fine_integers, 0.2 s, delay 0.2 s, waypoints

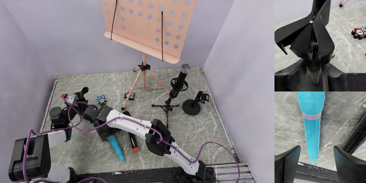R 217 110 83, 15 5 -99, 49 -87 3, 61. L 412 271 150, 91 -41 -9, -41 -91 0, 25. Camera -84 -25 924, 57 -2 -82, -6 -100 -2
21719,10964,8250,-30199,-7902,-2556,6140,41204,27056,14978,20837,-4526,19042,2521

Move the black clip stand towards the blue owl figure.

22442,12549,9129,-29809,-7296,-3258,6246,40906,27247,14639,20874,-4648,19091,20
